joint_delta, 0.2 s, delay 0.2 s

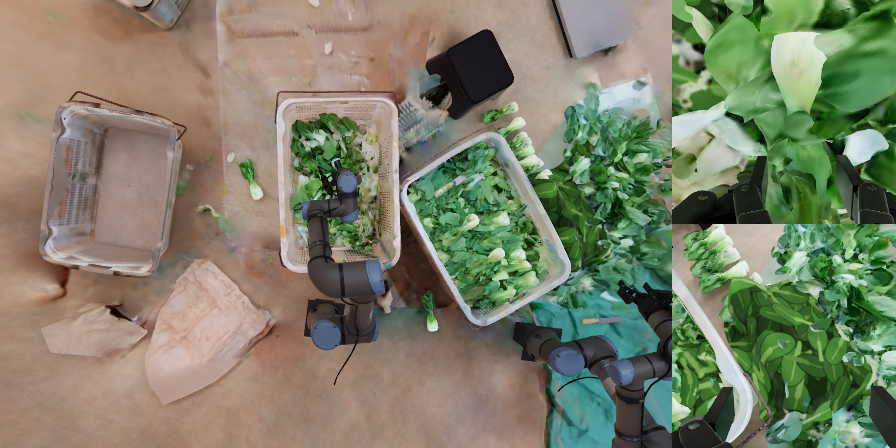R joints -71 -54 -112 -76 82 15, 376 -543 619, 50 1 -87, 1 -100 -1, 88. L joints -78 -129 -106 -26 90 -112, 643 494 118, 14 3 -99, 83 54 14, 48. Camera 565 617 2193, -7 -6 -100, 13 -99 5

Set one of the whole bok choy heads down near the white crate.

L500516499485500500507
